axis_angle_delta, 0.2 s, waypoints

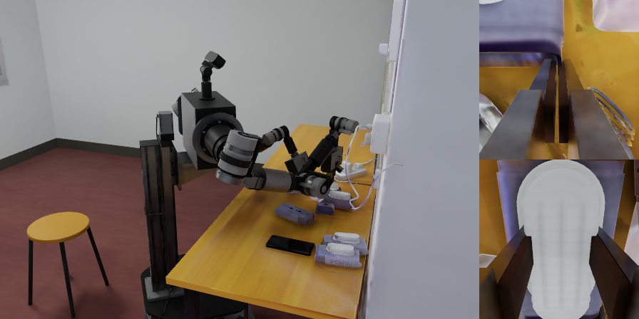R 620 -117 59, 1 0 -100, -78 -63 0, 27. L 538 -68 25, 31 -39 -87, -78 -63 0, 1. Base. Camera -301 -1734 839, 27 90 -34, 96 -29 0

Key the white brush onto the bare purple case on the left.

right position: -0.3 0.4 0.0; rotation: 0.08 0.01 -1.00 0.2; gripper: 2.1
left position: 0.0 0.0 0.1; rotation: -0.36 -0.20 -0.91 0.9; gripper: 0.0
base: -0.1 0.0 -0.1
